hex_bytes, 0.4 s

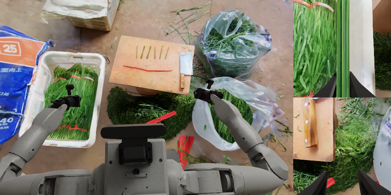R 325 1298 479, -26 85 45, 91 37 -17, 44. L -437 1295 442, 21 85 49, 98 -21 -6, 17. Camera 1367, 0 94 33, 100 0 0

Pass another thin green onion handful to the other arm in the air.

843A1286F6FF8307DF8197F650B8478E27F289DDF0
